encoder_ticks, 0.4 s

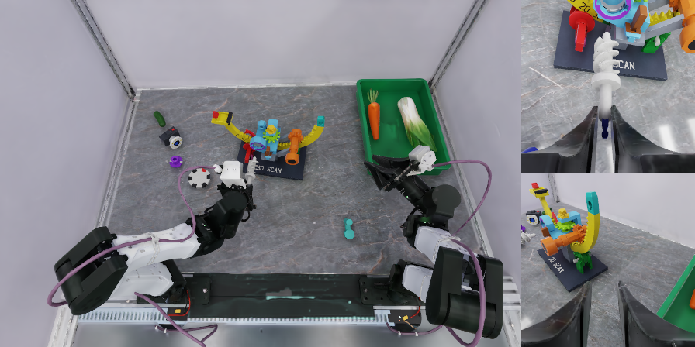R joints -14 65 11 70 -53 12, 295 -234 202, 75 64 15, 65 -76 0, 24. L joints -52 69 23 23 -39 -28, 266 100 115, 93 -20 -31, -14 -97 22, 12. Camera -149 24 948, 48 4 -88, 1 -100 -4
1889,2792,2170,2843,1439,2185,24,1455,2835,2308,2314,1608,1733,12

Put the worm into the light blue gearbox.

1889,2792,2170,2843,1439,2185,24,1471,2863,2332,2359,1612,1741,0
